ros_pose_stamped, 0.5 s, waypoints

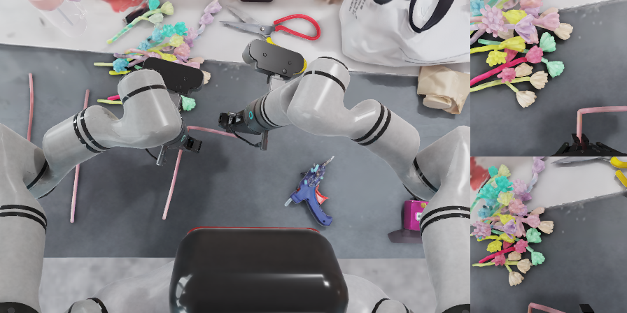R 303 14 93, 5 37 -93, -12 -92 -37, 0. L 268 115 81, -1 1 -100, -27 -96 0, 6. Camera 143 3 854, 13 0 -99, 0 -100 0
right_pose: {position: {x: 0.3032, y: 0.0144, z: 0.0931}, orientation: {x: -0.980, y: 0.064, z: -0.011, w: 0.188}}
right_gripper: {position: 0.0000}
left_pose: {position: {x: 0.2684, y: 0.1149, z: 0.0808}, orientation: {x: -0.991, y: 0.135, z: 0.003, w: 0.002}}
left_gripper: {position: 0.0059}

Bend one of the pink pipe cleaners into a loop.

right_pose: {position: {x: 0.2942, y: 0.0251, z: 0.0991}, orientation: {x: -0.978, y: 0.082, z: -0.020, w: 0.191}}
left_pose: {position: {x: 0.2677, y: 0.1145, z: 0.0799}, orientation: {x: -1.000, y: -0.001, z: -0.001, w: 0.004}}
left_gripper: {position: 0.0000}
